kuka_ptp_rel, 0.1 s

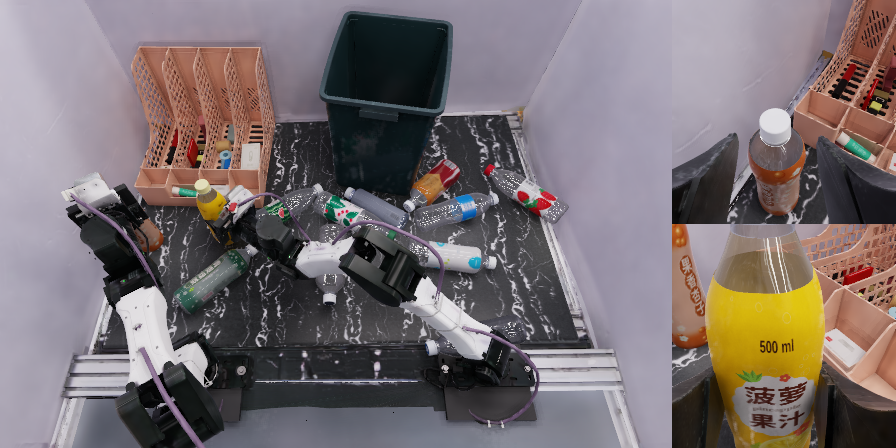R joints 62 147 99 55 7 0, 346 302 126, 57 81 13, 82 -57 0, 52. L joints 30 49 30 18 0 0, 288 479 263, 85 52 -1, 52 -85 0, 55. Camera -179 4 954, 51 1 -86, 0 -100 -2

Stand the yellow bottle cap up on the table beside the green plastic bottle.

R: PTP_REL {A1 0.02, A2 0.34, A3 0.06, A4 0.34, A5 0.02, A6 -0.01}
R: GRIP(12.4)
L: GRIP(55.9)
